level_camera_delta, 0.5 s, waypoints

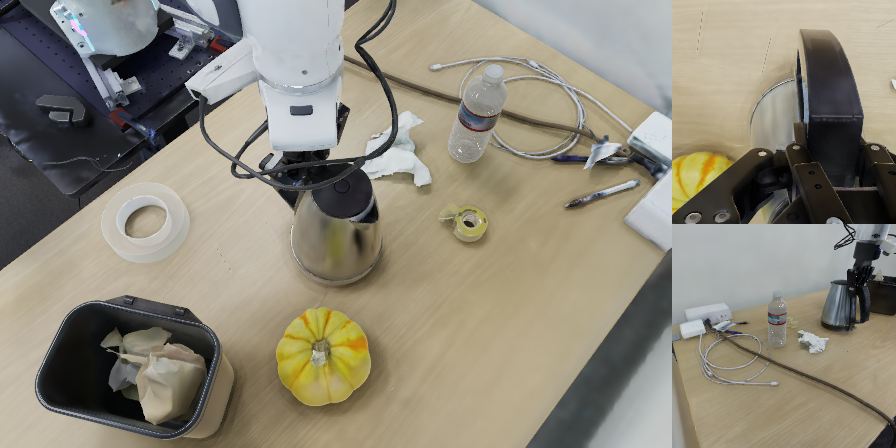R -37 580 366, -1 100 0, 66 0 75, 31. Camera 743, 0 89 45, 100 0 0

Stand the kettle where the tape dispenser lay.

R504507502501501500469
